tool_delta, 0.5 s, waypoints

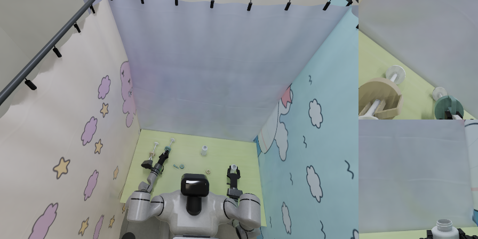R 369 1225 377, 17 0 99, 99 0 -17, 42. L -123 1275 531, 37 22 90, 75 -65 -15, 7. Camera 1321, -1 84 55, 100 2 0

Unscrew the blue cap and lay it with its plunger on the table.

R501500500500500500520 L502501501500500500533
